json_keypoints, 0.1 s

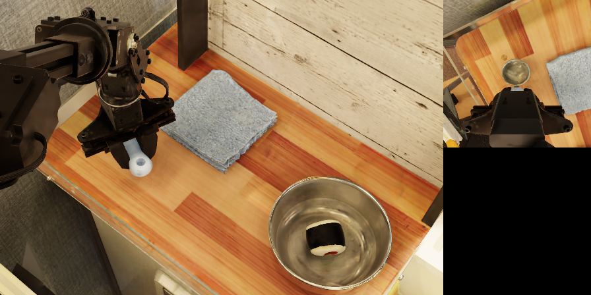R 252 130 37, -3 -1 -100, 92 -40 -2, 19. Camera 22 -169 612, 42 33 -84, 62 -78 0
{"arm": {"points": [255.2, 131.2, 156.5, 234.3, 137.8, 37.0, 269.8, 122.4, 36.2]}}

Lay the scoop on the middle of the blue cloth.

{"arm": {"points": [254.6, 130.6, 161.6, 242.3, 135.5, 41.7, 264.8, 125.7, 41.5]}}
